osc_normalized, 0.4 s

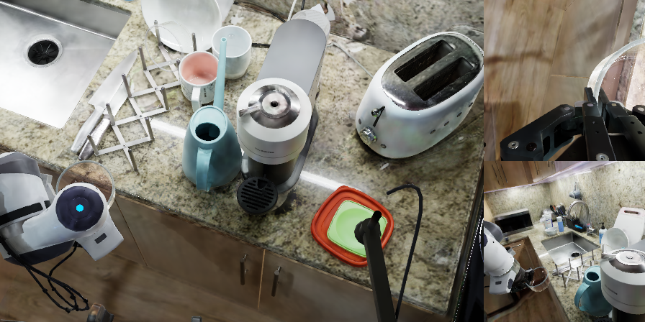R 406 144 93, 31 27 -91, 95 -8 30, 6. Camera -27 -217 1256, 45 3 -89, 7 -100 0

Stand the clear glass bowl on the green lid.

[-0.083, -0.406, -0.088, -0.061, -0.016, 0.568, 0.99]
